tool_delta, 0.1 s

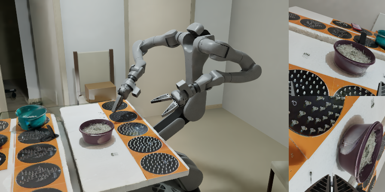R -191 713 1694, -42 58 -70, -8 -79 -61, 4. L 76 636 1536, -87 37 -33, -44 -29 85, 119. Camera 840, 0 34 94, 100 0 0

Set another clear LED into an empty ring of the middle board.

R517511496504514449496
